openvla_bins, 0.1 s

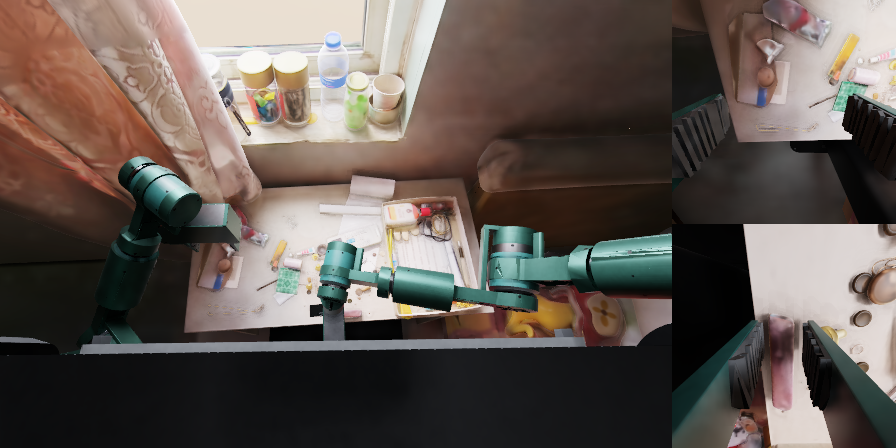R -6 227 810, 0 37 93, -4 -93 37, 26. L -264 46 706, 0 37 93, 100 -2 1, 80. Base. Head 0 68. Camera 856, 0 -37 -93

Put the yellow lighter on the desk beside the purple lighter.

129 126 121 128 128 128 80 128 128 128 128 128 128 255 128 128 128 128 128
